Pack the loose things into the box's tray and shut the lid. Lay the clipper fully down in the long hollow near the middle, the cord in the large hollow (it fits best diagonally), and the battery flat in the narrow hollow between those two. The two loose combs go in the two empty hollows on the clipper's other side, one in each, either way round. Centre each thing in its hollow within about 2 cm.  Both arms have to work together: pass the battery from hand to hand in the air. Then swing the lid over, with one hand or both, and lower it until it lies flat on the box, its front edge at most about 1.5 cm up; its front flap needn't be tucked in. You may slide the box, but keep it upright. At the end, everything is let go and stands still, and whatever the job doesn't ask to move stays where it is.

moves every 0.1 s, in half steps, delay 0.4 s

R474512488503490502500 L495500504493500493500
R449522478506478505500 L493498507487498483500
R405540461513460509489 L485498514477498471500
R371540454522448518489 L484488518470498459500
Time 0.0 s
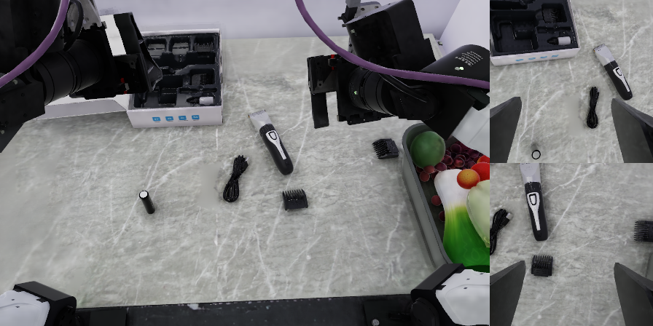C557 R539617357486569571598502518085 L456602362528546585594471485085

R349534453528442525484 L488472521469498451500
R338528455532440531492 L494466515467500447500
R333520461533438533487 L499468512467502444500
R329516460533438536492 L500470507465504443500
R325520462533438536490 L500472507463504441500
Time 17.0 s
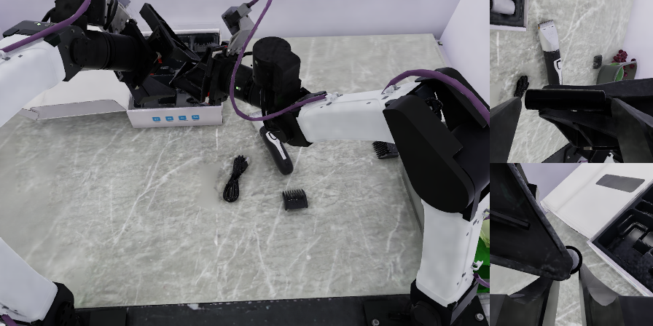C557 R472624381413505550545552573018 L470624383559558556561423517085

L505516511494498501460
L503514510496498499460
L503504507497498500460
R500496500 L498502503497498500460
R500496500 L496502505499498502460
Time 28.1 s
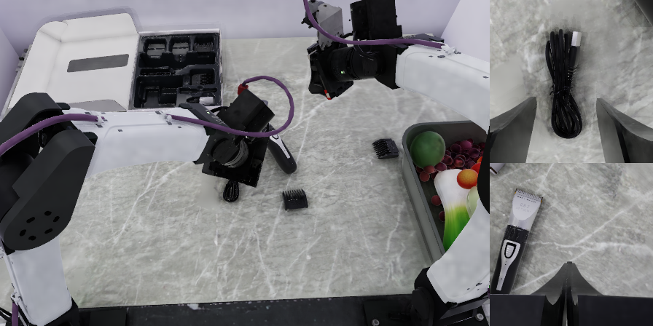C557 R534640391449567555574501567000 L496668358514586549596501471057

L486526495
L485522494
L485522494
L483522493
L483522493
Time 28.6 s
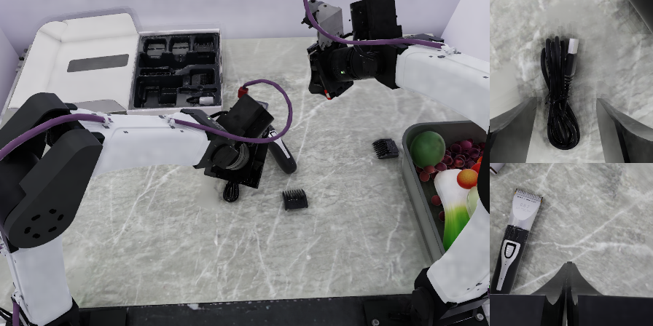C557 R534640391449567555574501567000 L497670359516585551596499471057

L485518494496496502460
L491510499497498500460
L488510496498498503460
L489510495496500505481
L489510495496500505485
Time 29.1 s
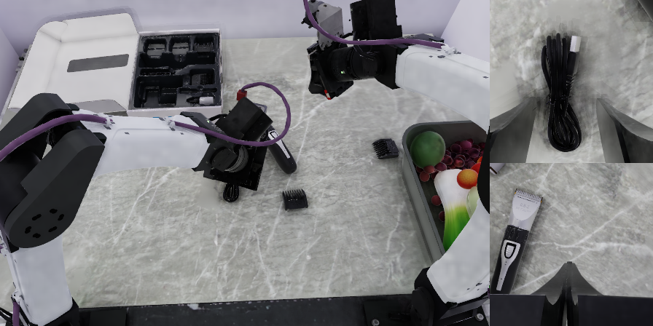C557 R534640391449567555574501567000 L496672358516585551596499472052

L487510493496500505486
L489510495496500505486
L489510495496500505490
L489510495496500505490
L490510493
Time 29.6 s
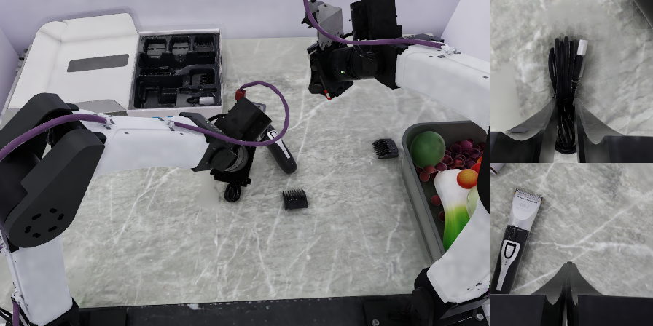C557 R534640391449567555574501567000 L496672359516584551596498473015

L489510495
L489482495
L490456493
L483404500496504505490
L480352510498510503490
L460332548501520498490
L452324584507530490490
R472514467498512499521 L431368606508538489490
R444528437496524499521 L416416610506544492490
R428540416496536499540 L419448612503550492490
R418538419497544500530 L427460618504554491490
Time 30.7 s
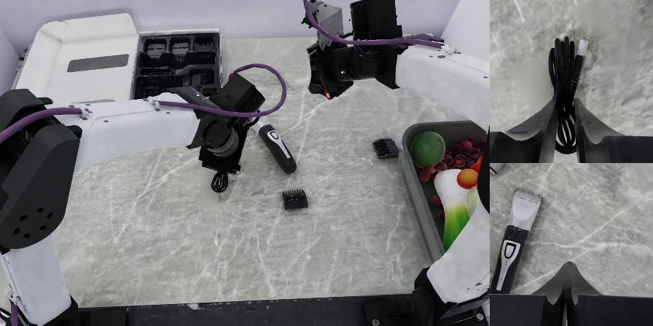C557 R534640391449566555574501567000 L489661362511588547596503472015

R446530449502548501535 L435464628508558489490
R468526472502548501518 L435464628509558487490
R487516491503540502509 L446458616511556488490
R496510499503532502500 L456454609511552488490
R499504504503522502500 L476454581511546488490
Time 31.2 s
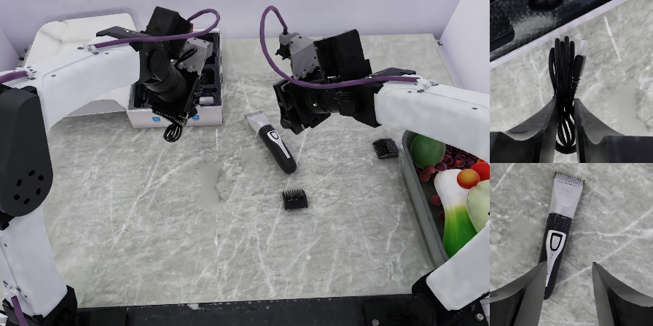C557 R521647376455570555579502562048 L465653384517589543592501461015

R499500504504516501500 L490456562511538488490
R501498506503512500500 L505456538508530489490
R499500504503510500500 L515454528510522490490
R500500503503508500500 L525452520511518488490
R499500502503508500500 L528452515511514488490
